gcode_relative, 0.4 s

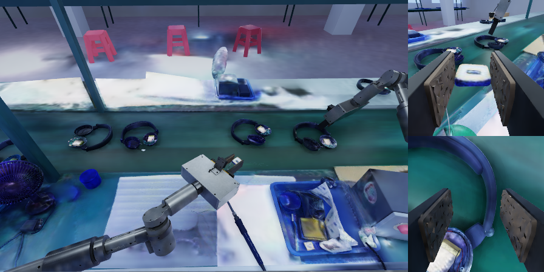R 773 -557 54, 32 16 -93, 46 -89 0, 40. L 482 -99 142, 67 -72 -16, -73 -68 0, 28. Base. Camera 81 0 623, 74 0 -68, 0 -100 0

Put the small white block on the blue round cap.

T1 G91 G1 X-1.7 Y-22.4 Z-5.5 A0.3 B0.1 C-3.8 S40.1
T2 G91 G1 X0.0 Y0.0 Z0.0 A0.0 B0.0 C0.0 S25.2
M100 (base) 0.0 -0.1 -0.2
